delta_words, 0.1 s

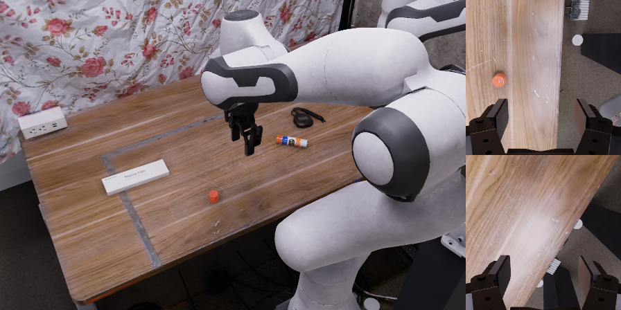R 406 782 1104, 1 100 -1, 85 -1 -52, 55. L 19 762 866, 1 100 0, 51 -1 -86, 55. Camera 1032, 0 68 73, 100 1 0

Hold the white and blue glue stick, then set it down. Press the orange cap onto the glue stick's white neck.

R left 21 down 15 away 6 tipnear 1 ccw 10 open 1 L left 8 down 18 away 6 tipaway 0 open 1
